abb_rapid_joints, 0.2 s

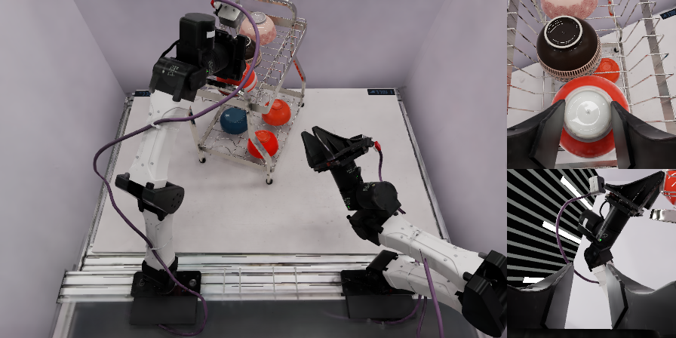R joints 42 54 27 58 12 97, 239 -91 420, 76 41 51, 32 44 -84, 35. L joints -26 116 153 -60 -1 1, 463 89 431, 83 -39 -40, -43 -90 -1, 50. Camera -177 25 969, 51 2 -86, 0 -100 -3
T_ROB_R: MoveAbsJ [41.5,53.8,27.2,58.1,11.9,97.3], vmax, fine, tool0;
T_ROB_R: g_MoveTo 35.4;
T_ROB_L: MoveAbsJ [-25.9,116.4,152.6,-59.5,-0.6,0.9], vmax, fine, tool0;
T_ROB_L: g_MoveTo 50.5;

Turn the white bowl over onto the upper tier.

T_ROB_R: g_MoveTo 35.9;
T_ROB_L: MoveAbsJ [-26.5,118.1,153.7,-61.2,-0.6,0.4], vmax, fine, tool0;
T_ROB_L: g_MoveTo 35.0;
